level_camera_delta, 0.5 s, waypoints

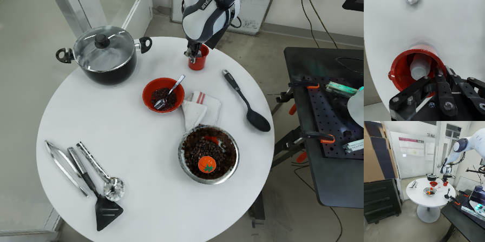R 49 646 615, 0 100 -1, -50 -1 -87, 4. Camera 718, 0 89 45, 100 0 0

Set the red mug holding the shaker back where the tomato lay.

R496505505501500500496
